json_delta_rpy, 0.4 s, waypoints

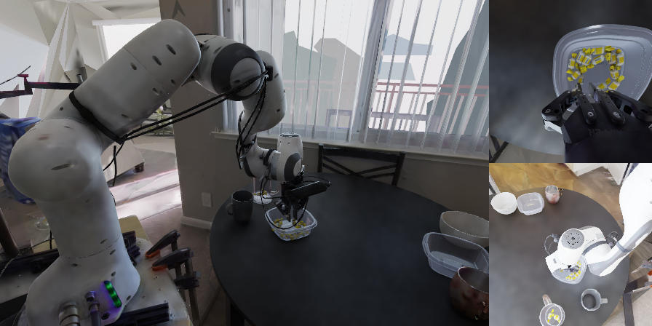R 651 61 36, 12 -1 -99, -96 26 -12, 25. Camera 21 -518 611, 53 76 -38, 82 -57 1

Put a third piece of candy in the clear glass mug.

{"arm": {"position": {"x": 7.3, "y": -2.1, "z": -16.8}, "rotation": {"roll": -1.2, "pitch": -0.7, "yaw": -1.0}}}
